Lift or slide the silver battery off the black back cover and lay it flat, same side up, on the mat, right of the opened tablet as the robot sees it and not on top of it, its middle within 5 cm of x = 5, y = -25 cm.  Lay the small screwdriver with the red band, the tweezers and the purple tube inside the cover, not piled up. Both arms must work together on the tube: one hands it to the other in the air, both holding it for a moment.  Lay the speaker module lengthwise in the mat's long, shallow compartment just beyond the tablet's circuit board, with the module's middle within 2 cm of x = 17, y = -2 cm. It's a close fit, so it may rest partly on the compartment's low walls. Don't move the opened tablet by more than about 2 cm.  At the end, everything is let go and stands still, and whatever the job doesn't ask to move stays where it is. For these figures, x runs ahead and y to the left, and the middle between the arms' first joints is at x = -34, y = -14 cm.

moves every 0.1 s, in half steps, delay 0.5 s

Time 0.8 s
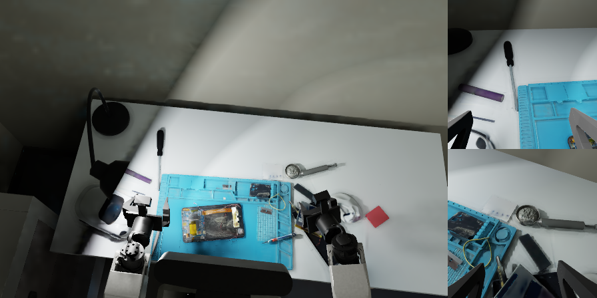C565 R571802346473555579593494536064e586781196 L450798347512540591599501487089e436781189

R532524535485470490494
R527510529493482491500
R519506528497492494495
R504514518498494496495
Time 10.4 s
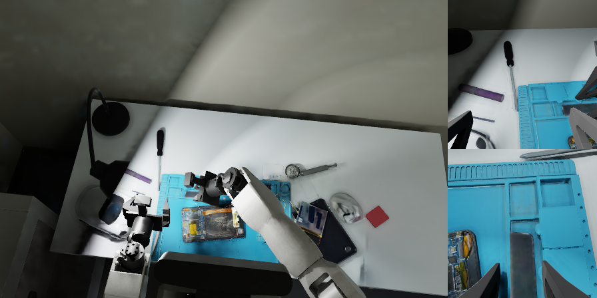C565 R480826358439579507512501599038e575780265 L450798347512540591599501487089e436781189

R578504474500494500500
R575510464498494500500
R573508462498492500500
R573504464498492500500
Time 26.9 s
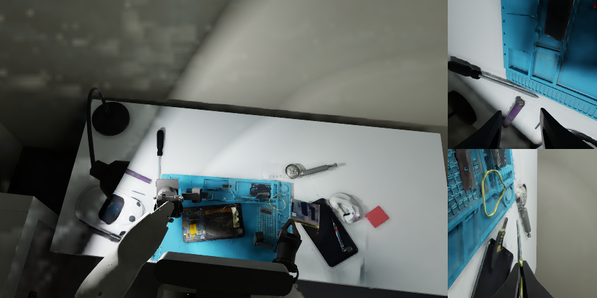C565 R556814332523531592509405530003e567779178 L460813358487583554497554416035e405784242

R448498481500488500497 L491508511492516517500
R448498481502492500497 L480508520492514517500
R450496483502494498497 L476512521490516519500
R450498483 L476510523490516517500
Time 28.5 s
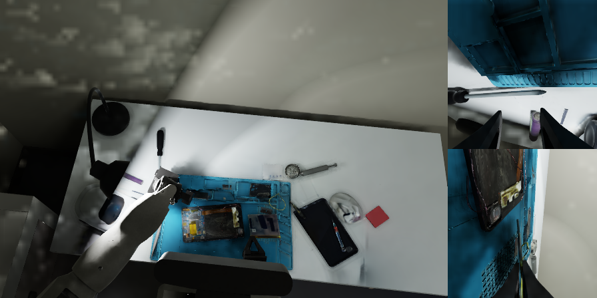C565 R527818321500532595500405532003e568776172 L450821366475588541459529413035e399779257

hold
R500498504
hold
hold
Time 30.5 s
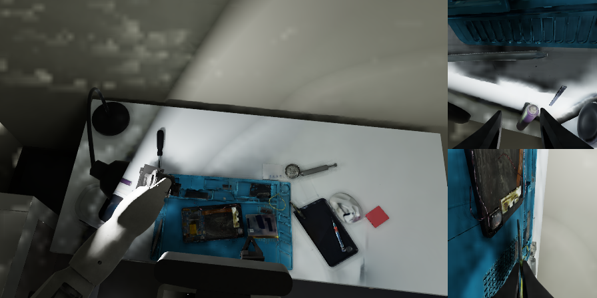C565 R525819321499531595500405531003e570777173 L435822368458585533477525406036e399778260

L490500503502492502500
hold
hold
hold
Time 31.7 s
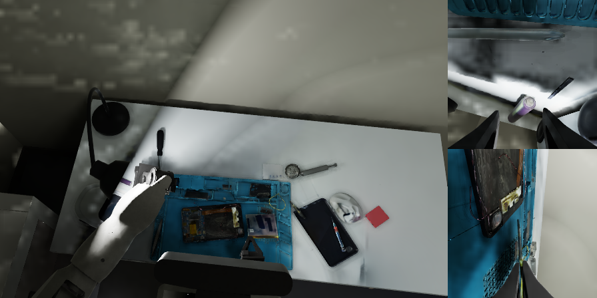C565 R525819321499531595500405531003e570777173 L431822368452583529487526404040e400779261

R499518494
R500508496498498500518
R498500498498498500518
R496504498494498501514 Le513508493
R494510497488498499500 Le515508492
R493512495484496500500 L504502498
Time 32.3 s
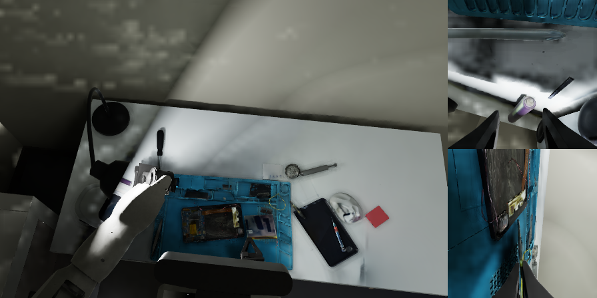C565 R524821320496530595499405530003e571776173 L431822368452583529487526404040e400779261

R496510496484496502500 L502506496
R500510496484496502500 L500504496
R502512496484496500500
R500506496488496499500 L482502502
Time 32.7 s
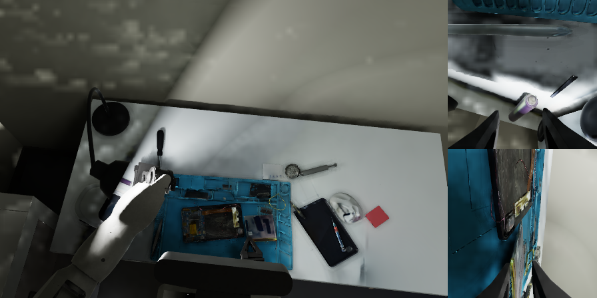C565 R524822320495533594499406533020e571776173 L430821369452583529488527404040e401779261

R500502498494498501500 L466506505
R499502490 L463516508e499504488
R500504480498498502500 L467524507e505506489
R501500470498496502500 L480524504
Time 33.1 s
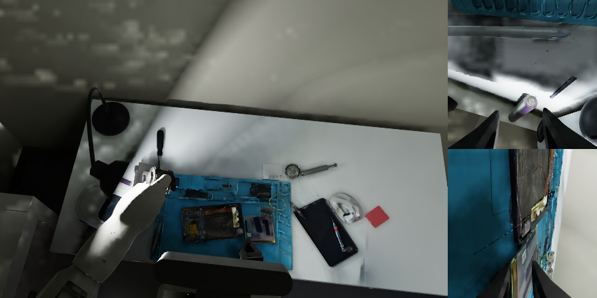C565 R523825318493544589498410544020e573777174 L431822368452583529488526404040e402779260

R502500460 L492518503
R503472470496498500500 L502512502
R502444482 L502510500
R501448494500498502500 L504506500
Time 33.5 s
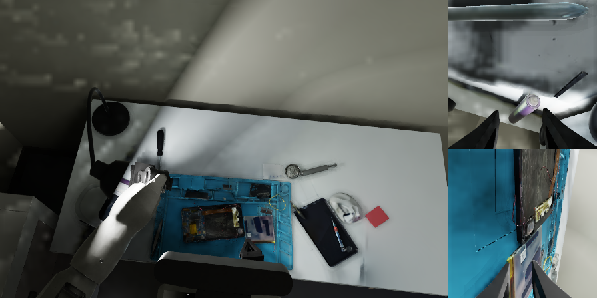C565 R523826318491547588498412547020e575776175 L426823370452583529487527404040e401780259

R505456514491500513500 L504506500500500500492
R506464521478502524500 L504508500500500500492
R504460536479502528500 L502506500500500500485
R501456546483502530500 L502502500500500500485
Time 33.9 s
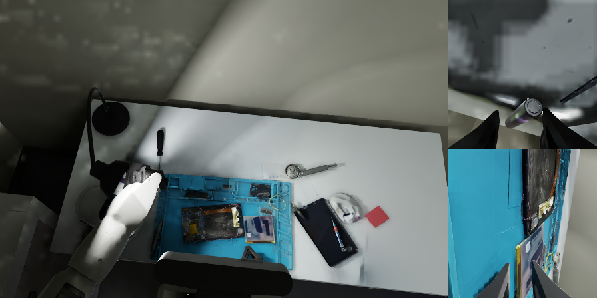C565 R523823312489549586498413549020e577773171 L423826371451582529488526404040e401780259

R498472542479500530506 L502500500500500500485
R500476540479500530506 L502502500500500498488e511506493
R500474542479502530505 L518482498500502498492e516508496
R500474542479502530500 L537466492500502500493
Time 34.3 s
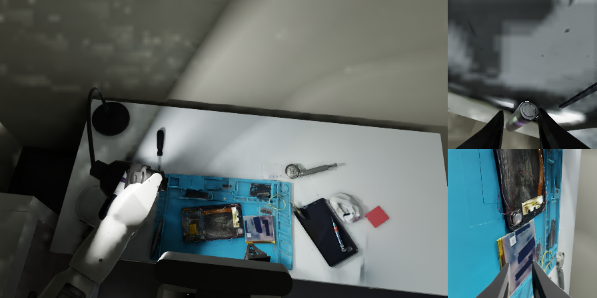C565 R525815314483556581508419558020e579774172 L423827371451582529488526404029e402780258

R500476540479502528500 L556462494506510499493
R502478538481502526500 L570466499514518499490
R501486528486502518500 L550478499512514499490
R499486526488502517500 L550484495512516499490
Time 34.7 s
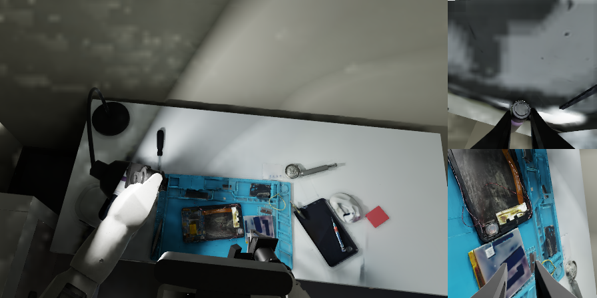C565 R525809322471563572525432569026e577779181 L423827371451582529488526404018e402780258

R499486526482500522500 L560486494514522499490
R500488524484502520500 L554488494514520499490
R503482532488502519505 L559488492514522499490e511510473
R499484530482502524505 L562484494516524498490e511510473
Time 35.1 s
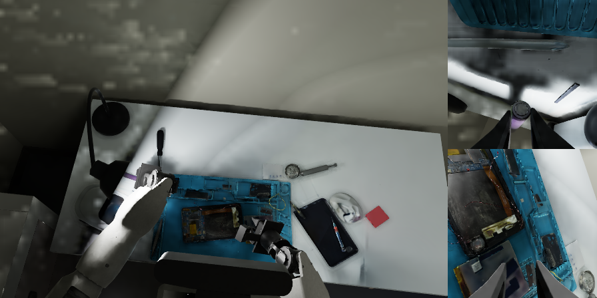C565 R526804330459566563536448577027e574783191 L434822369454581536481530407018e404782257

R498488524484500520500 L555486492514520499490
R501486532486502520500e495510549 L557486492514520501490
R499484530482500524500 L564482495518522500490
R500486524484500518500 L552482499514518501490
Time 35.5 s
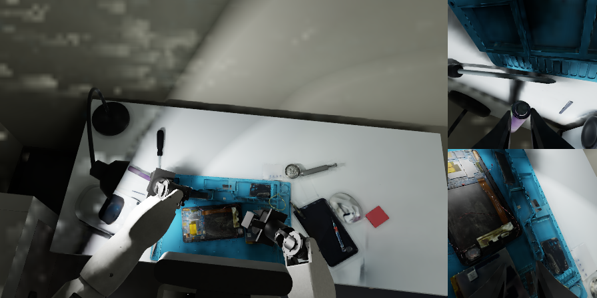C565 R526802334450566556543462582028e571786199 L446820368461578549468539413018e405783253

R503484532486502518500 L554482494516520500490
R499482530480502524500 L560476498522524502490
R497486524486502520500 L544478497516516502490
R499484530486502520506 L546482493517516504490
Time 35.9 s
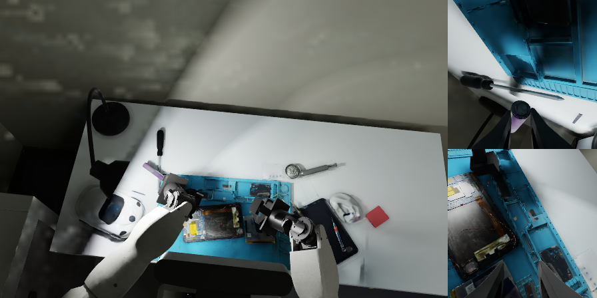C565 R526799339440564549548479585031e569788207 L458818367470572562456548424018e406784249

R497482528481500526506 L556474496523522504490
R498488524484500520500 L538476502518516502490
R501482530486500520500 L542480496516516502490
R499478530481500526500 L552472501523520506490
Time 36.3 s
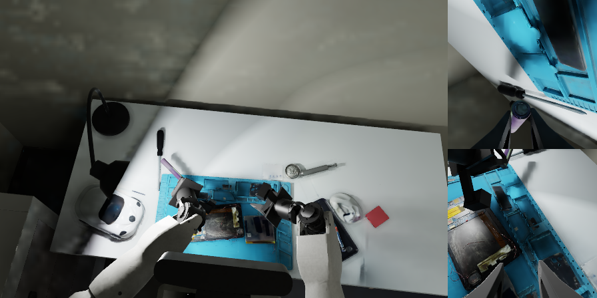C565 R527796345432560542550496586031e568790217 L471814366481564574446556438018e407784247

R500488524486502520500 L538478502519514504490
R499486528486502518500 L542480498516514502490
R497480526481500526500 L553472503524520503490
R498488522484500520500 L539474504520514502490
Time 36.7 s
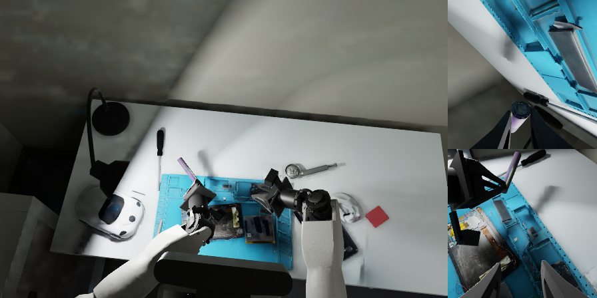C565 R527793350424554536550513586036e566790225 L482812364490555583437561452018e407784246

R501484530486500520505 L542480500516516502490
R499478532481500526505 L552474501523520504490
R498488524486500520500 L539474504519514504490
R495486525488500515500e505494530 L534480502516512502490
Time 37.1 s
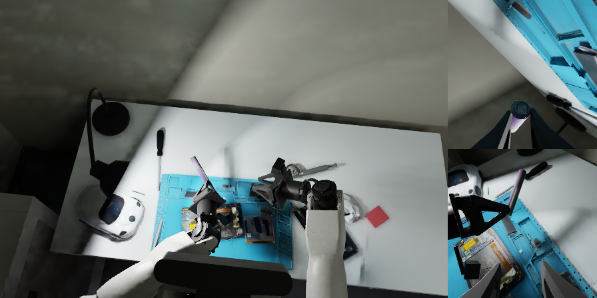C565 R528790355417546531547530583036e564790233 L492808363500543590431565469018e407785246

R492484523486500520500e509494527 L538478502519514504490
R494492523484500518500 L541474504521516504490
R500494516491500509500 L523484504512508501490
R489496511495500507500 L517486506510506501490
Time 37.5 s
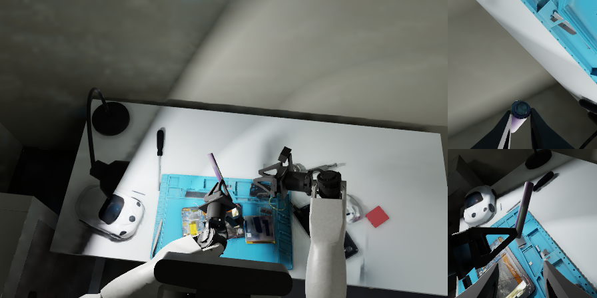C565 R528787361411537527542547578041e562789241 L503804361512531594427567488018e408784247

R479500510495500507500 L521484504510508501490e493492529
R475504509495500507500e501498506 L523480506510508501490e492492535
R477500506497498506500e505498506 L515482509510506501490
R482502504 L505484512508504501490
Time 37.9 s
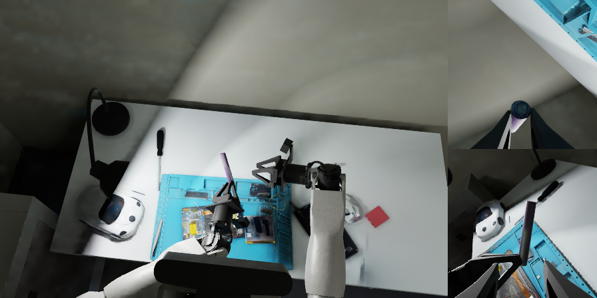C565 R527785365407528524537557573041e562788246 L510802361520521596424565501018e408784249

R495504507496500502500 L505488508508504501490
R488502505 L509488505508504503490
R484502506 L511490505508504503490e491490529
R486500503498500502500 L508490503506504501490e489490531
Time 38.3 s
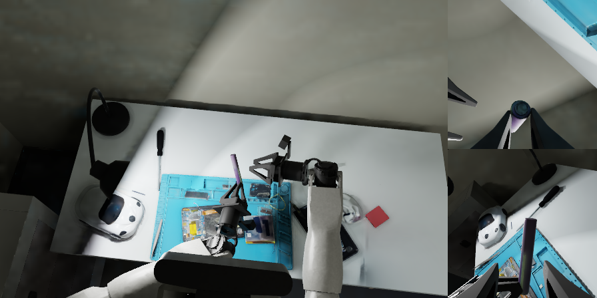C565 R523784367406525524534561572041e561788248 L516800359526516595425565509018e408784253

R492500501 L499488510
R496502498e508500497 L488488517
R498502498e510500497 L491492511
R496502496 L495494507
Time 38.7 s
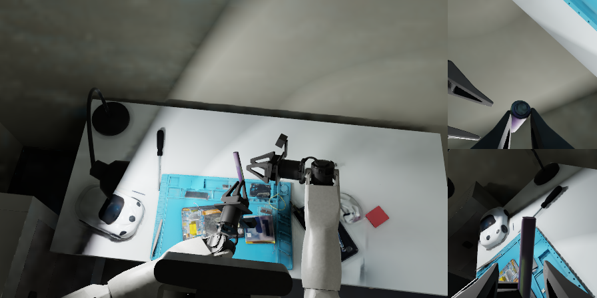C565 R522785368406524523533562571041e561788249 L518798360528512595425564514018e408783254

L495494507
L496496504
hold
hold
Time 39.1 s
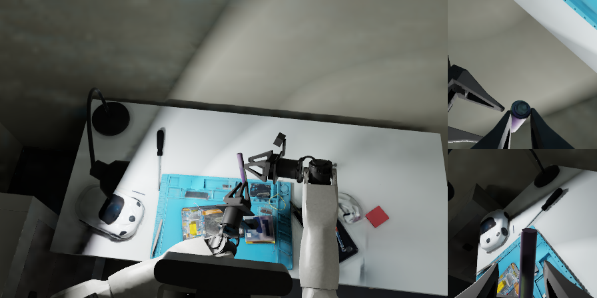C565 R520785369406523524533562571041e560788250 L520798359530511595425563517018e407782257

hold
hold
hold
R488504505498500500500
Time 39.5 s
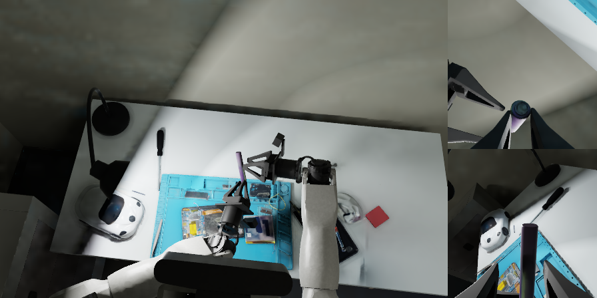C565 R520785369406523523533563571041e560788250 L519798360530511595424563517018e407782258

R481508510496500498500
R477508512
R479504512498500500500
R481504510498500500500
R483506508496500498500
R483504506
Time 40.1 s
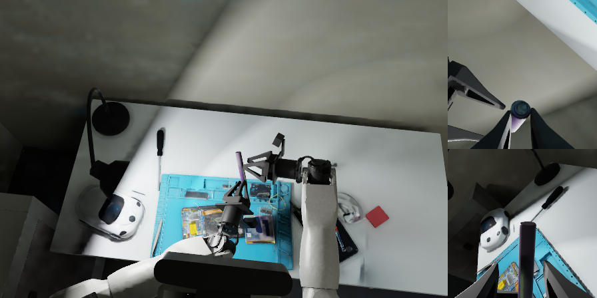C565 R520786369406524523533564570041e560787250 L519798360530511595424563517018e407782258

R482502504
R484502504
R490502503502500500494
R494502501502500500494
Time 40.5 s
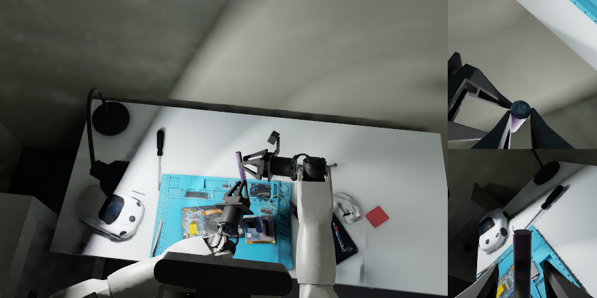C565 R517787371406525522533565568041e559787252 L519798360530511595424563517018e407782258

R496500500500500500488
R496500500500500500488
R496500500500500500488
R496498500502500500488
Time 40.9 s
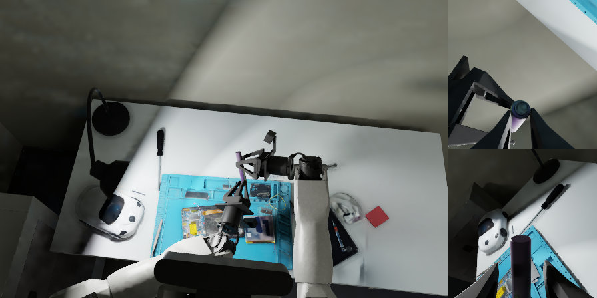C565 R514788372406525522533566568040e557787253 L519798360530511595424563517018e407782258

R498500500500500500489
R498500500500500500490
R498500500500500500494
R498498500500500500494 L502500500500500500523
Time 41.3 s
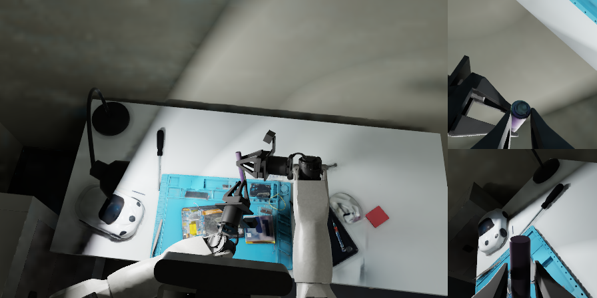C565 R514788372406525522533566568022e557787253 L519798360530511595424563517018e407782258

R498498500500500500494 L502500500500500500523
R500498500500500502504 L502500500498500500518
hold
hold
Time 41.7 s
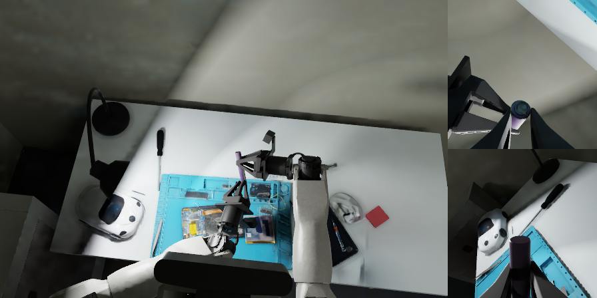C565 R514788372406526522534566568017e557787253 L519798360530511595424563517018e407782258

hold
hold
L500500496
L497500490
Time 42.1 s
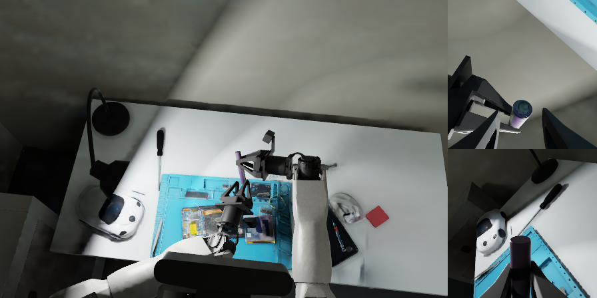C565 R514788372406526523535565567017e557787253 L519798360530510595424563517039e407782258

L493498471
L487500453
R522510482499502486500 L469510455491504509500e449480495
R547520465497506474500 L456520464482506516500e432468507
R552520462499506474500 L454512481484506516500
R560526462497506474500 L449500495486506516500
R560526460497506470500 L452506485482508518500
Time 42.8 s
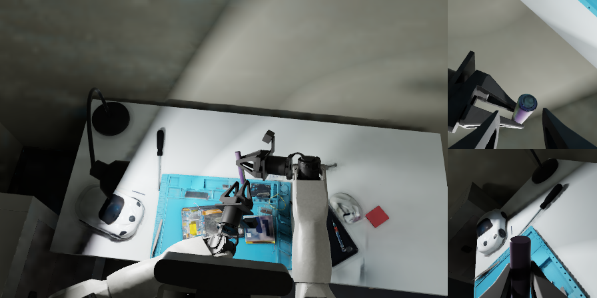C565 R514788372406526523534565567017e557787252 L518796358530510595425564517039e405782257

R542518463496506476500e421508478 L460506480484508516500
R530512457498504476500e445508472 L456510480484506516495
R542516455497506474500 L453512477480508518495
R544518461498506476500 L458508482484506516500
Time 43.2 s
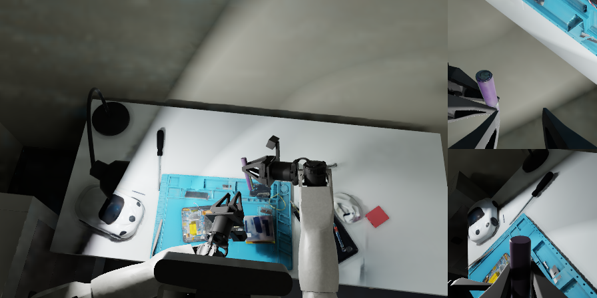C565 R521791367411539525545560567017e560788247 L511799351532523592420559513039e395777256

R555520464497508474500 L454504485484506516500
R556520460499506472500 L454508481480508518500
R547516465500504476500 L460508482484508516500
R552520460497506474500 L454506485486506518500
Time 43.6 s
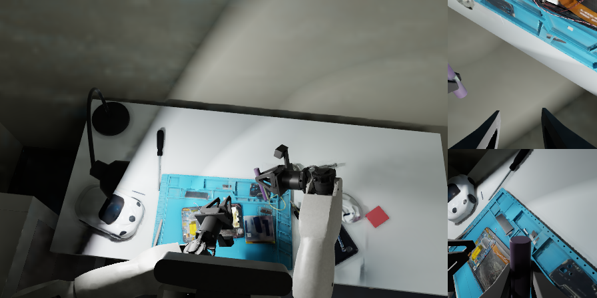C565 R531795360421555527557551564017e551789243 L503801347533539586415551510036e386772257

R558522458497508470500 L452508481482506518500
R548516463498506476500 L458508480484506516500
R548518461498504476500 L456506484484506516500
R558522460497506472500 L454508481480508518500
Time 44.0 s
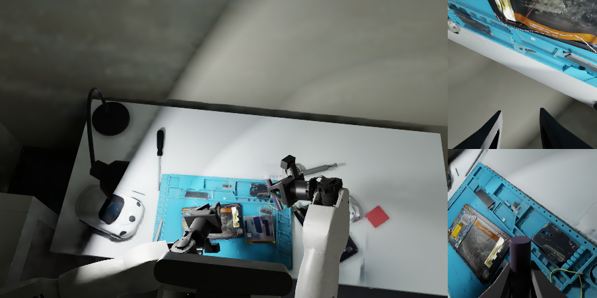C565 R541799353433569529569541560017e551791236 L495803343532554578410543508035e378766258

R553516464499504474500 L458506482484508516500
R552518462497504474500 L454504487486506516494
R558520458497506470500 L452508481482508518494
R552518462497506474500e494498464 L458506482484508516500
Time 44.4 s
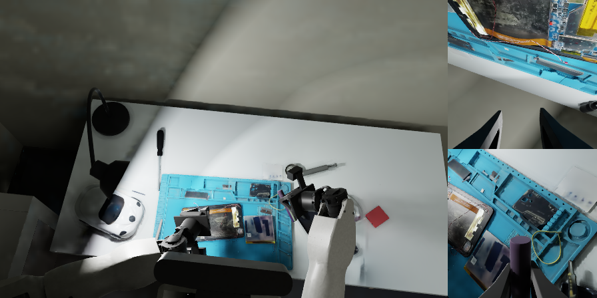C565 R551803345448580530577529557017e554791228 L487805339528567569406533507035e372760259

R548520461497506474500e482500464 L456506484484506516500
R552520460499506472500 L452508481480506518500
R538514464500504478500 L458506482484506516500
R544522461498504476500e463498470 L458504486486506516500
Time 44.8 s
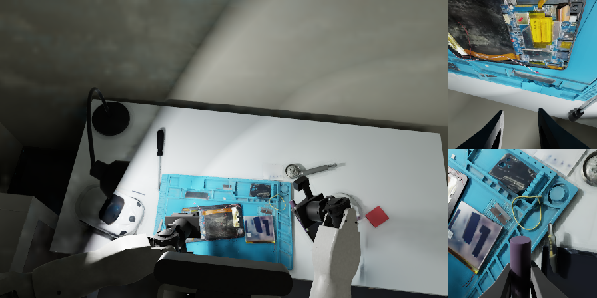C565 R561807338464588530583515554017e558791221 L479807335524578558403523508030e367755260

R554528460497504472500e447498471 L456506480482508518500
R545526465498506476500 L458506482484508516500
R514540476499502488500 L458506486486506516500
R512552485499500492500e445498492 L460508484484506516500e492490497
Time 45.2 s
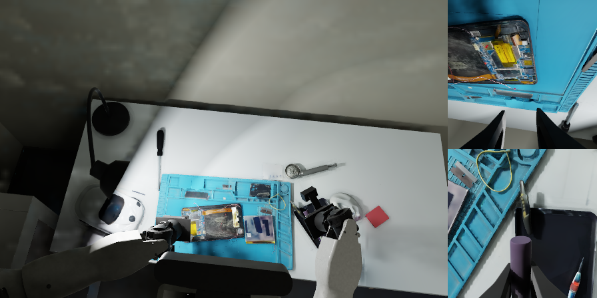C565 R572810331483594530587500549017e557791214 L470809330517588545401514510028e363750262

R513550491e442498500 L464508486485506514500
R495544494498502500500 L473506489489504509500
R490520499 L475516491491504507495
L479522492493504507495
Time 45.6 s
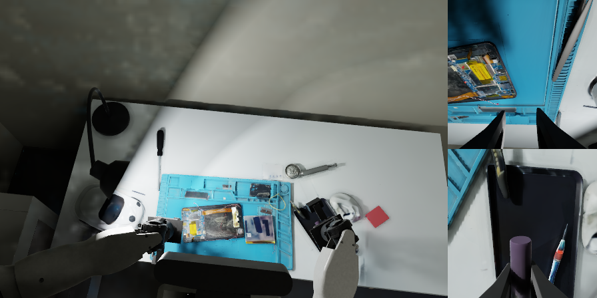C565 R581815325500596530587485546017e550790209 L463810327509594534401504514028e360746263

R504498502 L483522494495502507500
R504498502 L487518493494502505500
R504496502 L489516495494502505500
Re488500503 L489516495494502505500
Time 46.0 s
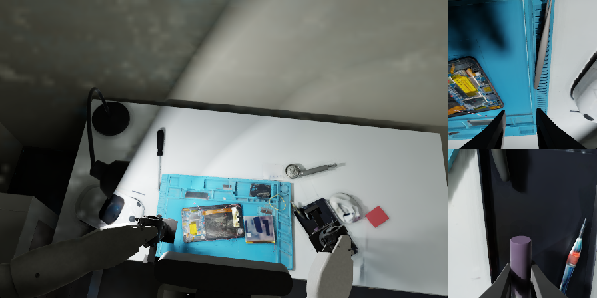C565 R582825322503596528587484546017e543790208 L457811325503597526402498517027e359744263

Re488500503 L492514497
L492514497496502502500
R496500502 L494510497
L498506496
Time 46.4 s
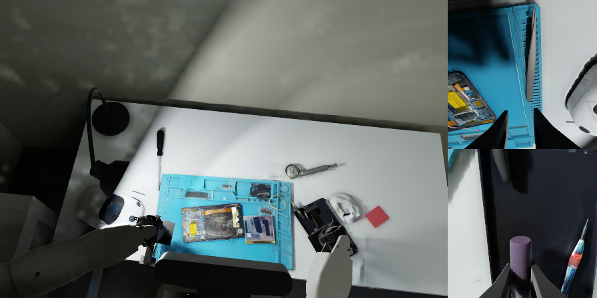C565 R582825322503596528587484546017e542790208 L454814324500598522402495519024e359744263

hold
L500502496
hold
hold
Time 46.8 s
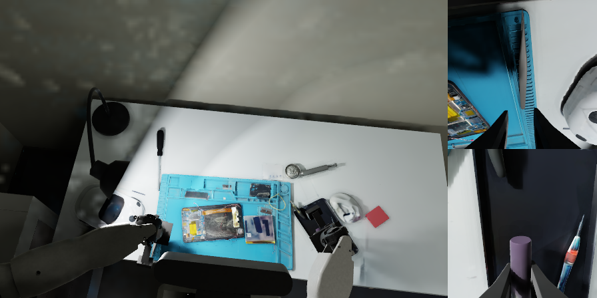C565 R584825322504596528587483546017e542790208 L452817324497598520402493520024e359744263

hold
R501508506 L500518504
R503514512 L499538508
R503514510 L495548513500498502500
R500512504 L499548510
R500508500500500500514 L503536506
R500506500500500500511 L500524502
R498502498500500502507 L500514502
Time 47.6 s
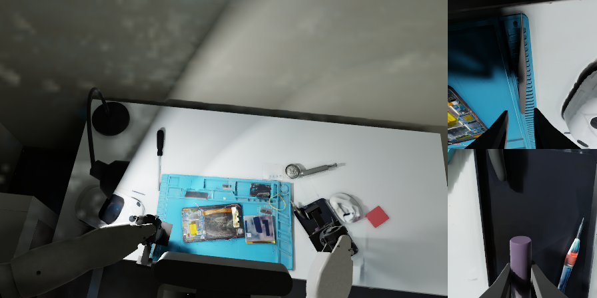C565 R583825323504596528587483546017e541790208 L451819324497598519402494520024e359744263

R498502498 L500510502
R500492498 L502508498500500500494
R500482498 L502508498500500500494
R510456499 L502504498500500500489
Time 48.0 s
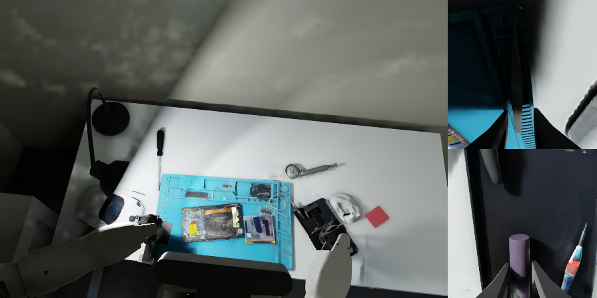C565 R584827324504596528587483546024e541790209 L450827326496598519402493519024e361747263

R518434500 L502502500500500500490
R521448504 L500502498500500500492
R539460508508500503500 L500502498500500500495
R553466505509500511500e528502517 L500502500500500500495e499494508
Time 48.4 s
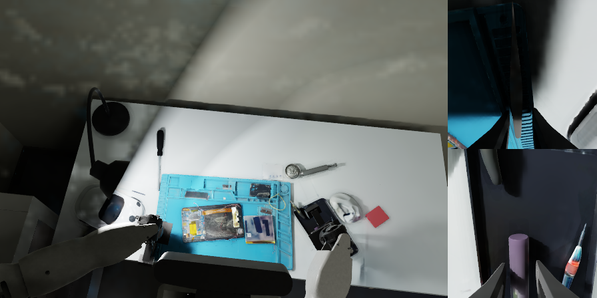C565 R583827324503596528587483546027e542790210 L450828327497598519402493519019e362748263

R557466502507500509500 L500502500500500500495e499494510
R559468506507500509500 L504478498500500500504
R557466510509498513500 L504454500
R569466507511498513500 L508440501
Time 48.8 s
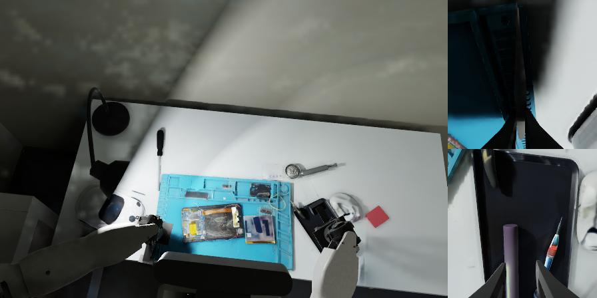C565 R586816325502595530587484547027e546790211 L451828327497598519402493519007e362748263

R571468507509498513500e569498511 L523442510502498498500
R567470507509498513500e577494506 L536450516504494498500
R571470505509498511500 L550458513504494496500
R577468504509500511500 L571474507503494492500
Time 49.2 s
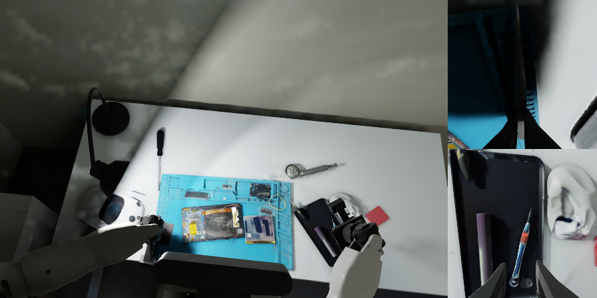C565 R596810325494593535588489545027e551791214 L452827325497598518402493520006e362747264

R567468509509498513500e579486504 L583486507503492492500
R564468512510498515500e592482495 L583492509501492492500
R550478501505498506500 L587494509501492490500
R535494492 L582494512501490492500
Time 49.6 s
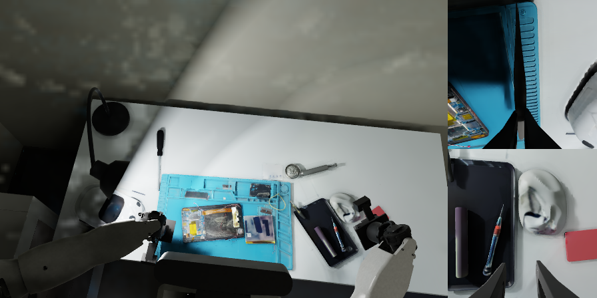C565 R609804326484590542588494546027e563790217 L455818326496598518402493517006e363747266

Re531490473 L582494512503490492500
R486506499e535488466 L583494509503492492500
R503504492 L583496507501492494500
R514496497 L581496510501490494500
